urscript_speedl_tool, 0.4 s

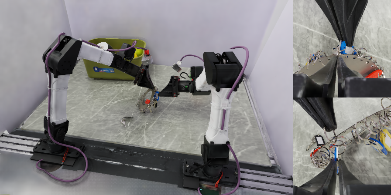R 68 602 785, -96 16 24, 29 53 80, 3. L 26 570 804, 90 39 -18, -19 -2 -98, 3. Camera 705, 0 62 78, 100 0 0

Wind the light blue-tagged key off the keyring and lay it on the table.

speedl(in_tool([0.013, -0.013, -0.006, 0.01, 0.04, 0.72]), a=5) # right
rq_move(255) # right
speedl(in_tool([-0.003, 0.005, 0.000, -0.01, -0.01, -0.02]), a=5) # left
rq_move(255) # left
